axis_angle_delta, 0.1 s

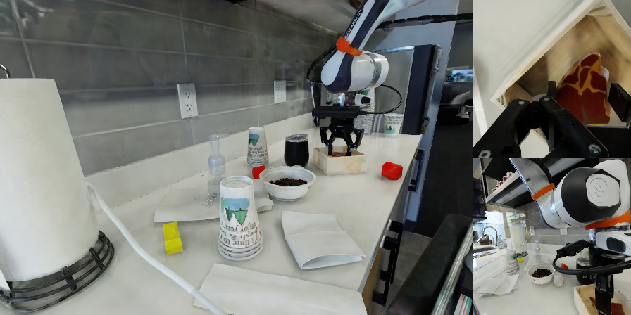R 439 -197 52, -1 -1 -100, 99 13 -1, 59. Camera 44 558 302, 76 -58 -30, -62 -79 -6

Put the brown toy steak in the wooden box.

position: 0.5 -0.2 -3.1; rotation: 0.60 -0.37 0.71 1.2; gripper: 1.9
